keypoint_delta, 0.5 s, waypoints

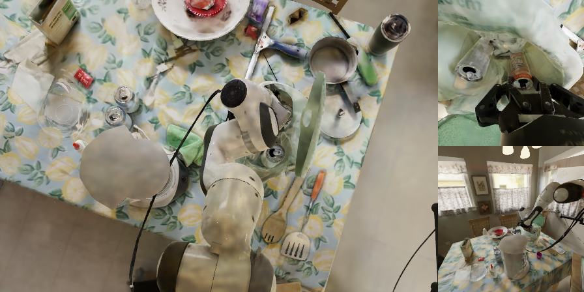R 198 1367 294, 46 89 6, -10 -1 100, 57. Camera 1544, 1 99 14, 100 -1 0

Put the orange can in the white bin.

R500500500499501493498500508
